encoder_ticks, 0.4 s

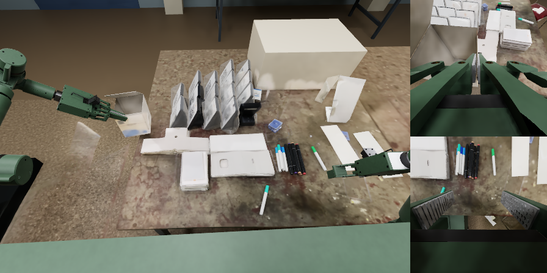R joints 122 -85 72 135 15 -147 -150, 361 -444 214, 29 -2 -96, -2 -100 2, 85. L joints -141 -77 99 -46 -62 89 80, 667 318 188, 13 -72 -68, -98 -18 0, 2. Torso joints 171. Base. Head -2 54. Camera 115 2 789, 59 -2 -81, -5 -100 -1
3434,1085,2869,3582,2223,377,338,85,441,1170,3178,1520,1343,3058,2954,2,171,0,0,2048,2026,2666

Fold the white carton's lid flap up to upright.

3434,1085,2869,3582,2223,377,338,85,411,1239,3298,1361,1217,3178,2832,0,171,0,0,2048,2027,2665
